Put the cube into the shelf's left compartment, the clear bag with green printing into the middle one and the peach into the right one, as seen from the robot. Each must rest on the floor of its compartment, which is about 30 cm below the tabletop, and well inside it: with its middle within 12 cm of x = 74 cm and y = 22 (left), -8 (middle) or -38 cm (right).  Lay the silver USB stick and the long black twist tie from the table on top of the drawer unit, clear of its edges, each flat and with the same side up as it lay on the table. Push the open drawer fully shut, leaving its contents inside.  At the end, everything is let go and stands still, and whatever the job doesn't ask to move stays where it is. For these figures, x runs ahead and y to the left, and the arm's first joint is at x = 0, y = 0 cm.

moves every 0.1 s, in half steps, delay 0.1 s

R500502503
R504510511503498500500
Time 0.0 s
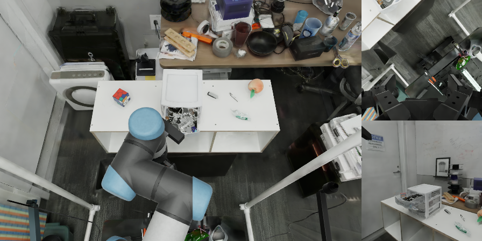C564 R480698309500600499576500435085

R510520526507496501500
R516536544512492502500
R522552559516488503500
R529568572519484502500
R534580585524480502500
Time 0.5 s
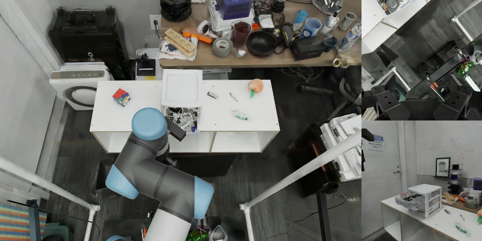C564 R482701314500600504578503437085

R539592591527476501500
R544600595531474500500
R545606596534472499500
R546608592537470496500
R546608586539468493500
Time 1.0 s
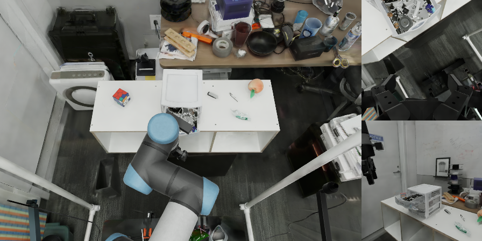C564 R488713328498598519585512448085

R545606578539466490500
R543604568540466486500
R539598557539466483500
R533592545539466480500
R529582534539466480500
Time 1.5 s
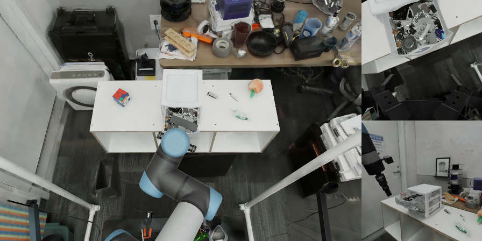C564 R495728341499592539593515467085

R522574523538468479500
R517564514533468478500
R511554506530472478500
R506546499528474479500
R501538496524478481500
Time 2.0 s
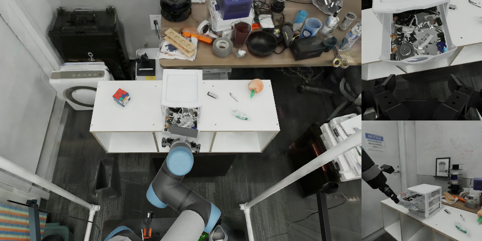C564 R499738345501583556599509485085

R499530492520482482500
R498524490517484485500
R496518492512488489500
R496514492508492494500
R497510495503496497500
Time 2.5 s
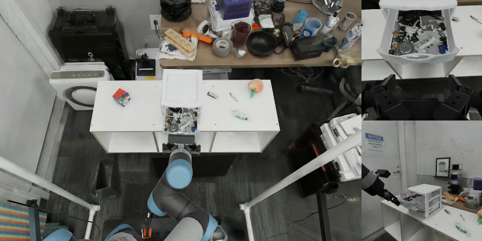C564 R499741345502576565600501495085

R497508495
R498508496
R498508496
R498508496
R498506496
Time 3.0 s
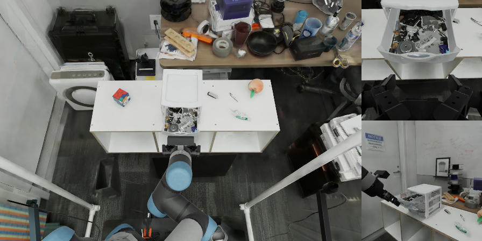C564 R499742344502575566600500497085

R500504497
R498500499
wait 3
R501504511506500499500
R500508523508500499500
R499514533511500499500
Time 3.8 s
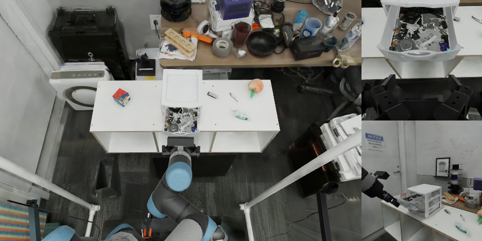C564 R499743344502576566600500497085

R498520540513500500500
R499522543516500500500
R497524544516500500500
R499522546516500500500
R499520543516500500500
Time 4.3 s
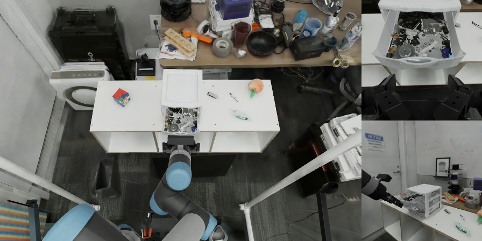C564 R499745349503571570600500496085

R499514546511500499500
R501506547508500499500
R501502550
R501498552
R501496552
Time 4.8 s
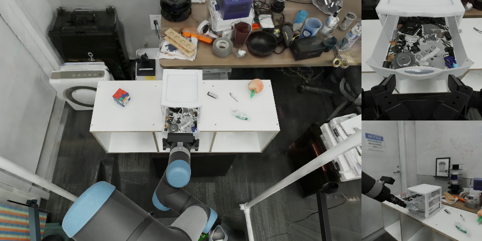C564 R499748356503567574600500496085

R501494552
R501494552
R501494552
R501494552
R501494552
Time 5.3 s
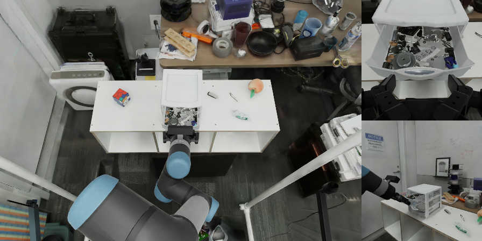C564 R499747363503567574600500496085

R501494552
R501494552
R501494552
R501496552
R501496552
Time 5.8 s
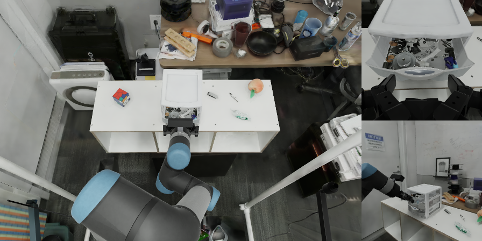C564 R499747370503567574600500496085

R501496555
R501496555
R501496552
R501496547
R501496540
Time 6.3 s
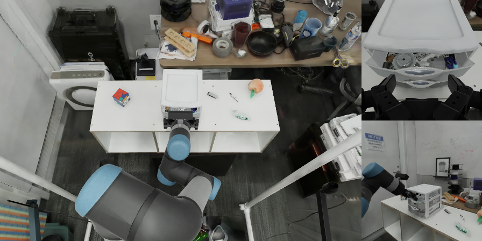C564 R499746378503567574600500496085

R500498531
R500498523
R500498516
R501498511
R500496500
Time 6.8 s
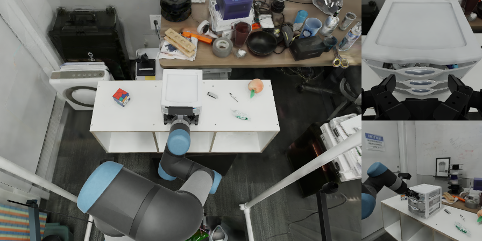C564 R499746382503567574600500496085

R500496490
R500494482
R499492476
R499492476
R499490476
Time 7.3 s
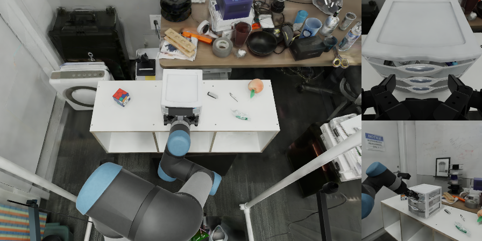C564 R499745380503567574600500496085

R499490479
R500492482
R499486479
R500480474
R501472470
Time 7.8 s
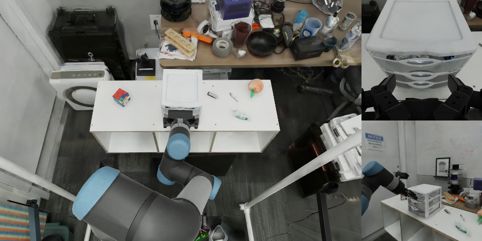C564 R499744377503567574600500496085

R503472471
R502478478
R501484486
R502490491
R501494496
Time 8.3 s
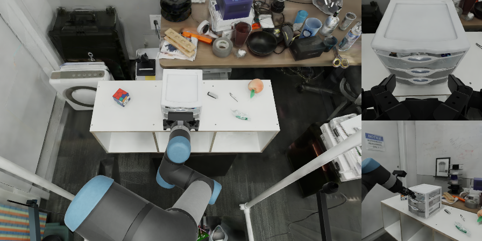C564 R499741373503567574600500496085

R501496498
hold
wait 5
R542508498496504502500
R636524492490516502500
R725538477483528505500
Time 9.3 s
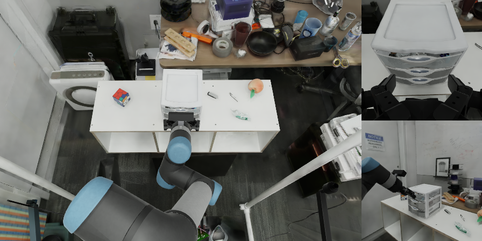C564 R501741373503567574600500496085

R708536478486526504500
R703534472486526504500
R640524477490518502500
R591516484493512502500
R550510492496506502500
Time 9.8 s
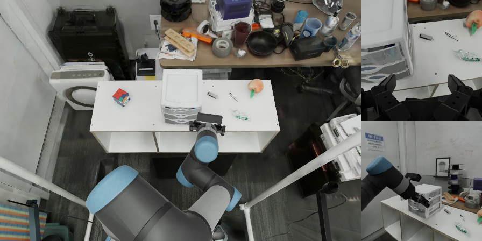C564 R528745369511572568599501484085

R525506497
R513504500
R507502501
R503502503
hold
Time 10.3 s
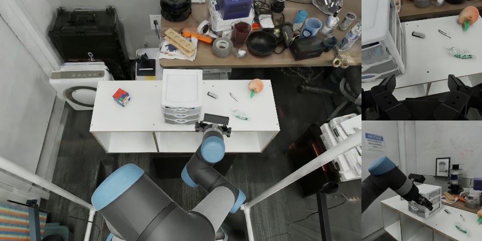C564 R533746368511573567598502482085

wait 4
R505498507
R522498523500502500500
R551500549500504500500
R583502578497508500500
R613504608497510500500
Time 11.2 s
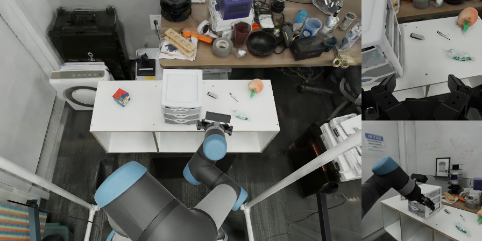C564 R536746371512573567598502481085

R640508635494512501500
R661512654494514501500
R672518668493516499500
R679524673492516501500
R677530672492518501500
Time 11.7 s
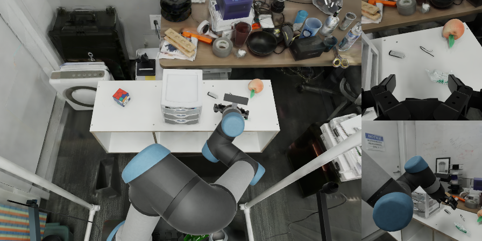C564 R557747391516575565597501475085

R669536666493518502500
R657540653494516501500
R638542638494516501500
R619540617496514499500
R594536594496512499500
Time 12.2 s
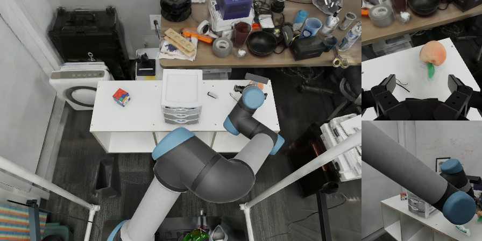C564 R581752416521577561594501467085

R567528567497508500500
R543520542
R525512523
R512508510
R506504505
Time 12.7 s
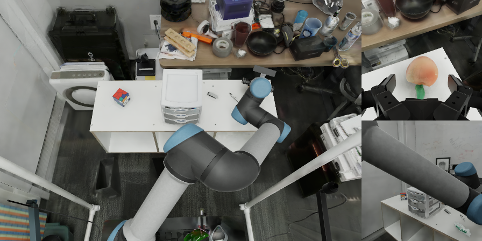C564 R591756426523578559593500463085

R504504501
hold
hold
hold
hold
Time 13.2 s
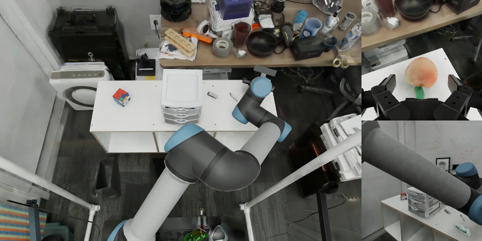C564 R592757426523578558593500463085

hold
R502510504
R502520510
R506530515
R508536519
R507538523
R505536522
R505536522
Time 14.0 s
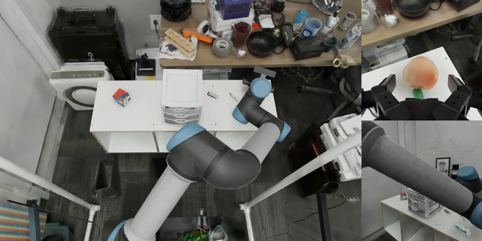C564 R593761428523578558593500462085

R505536522
R507538523
R505538525
R504536524
R505534522
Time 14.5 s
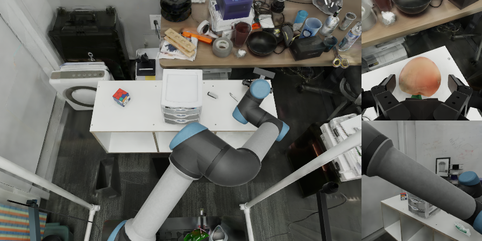C564 R594767431523578558593500462085

R503528518
R501522514
R501518511
R500514510500500500475
R498508509500500500475
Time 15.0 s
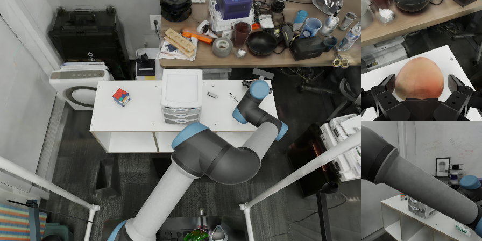C564 R595771433523578558593500462085

R499506507500500500460
R498502506500500500460
R498500506500500500460
R497502503500500500460
R497490503500500500460
